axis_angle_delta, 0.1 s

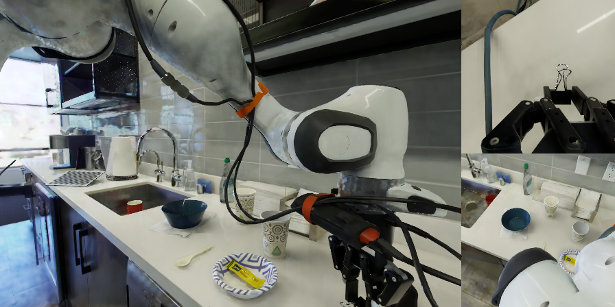R 508 -359 76, 0 0 -100, 51 86 0, 31. Camera 107 -435 359, 73 67 -10, 68 -74 0

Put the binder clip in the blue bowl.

position: 0.1 0.2 0.0; rotation: -0.11 0.91 0.40 0.1; gripper: 0.0
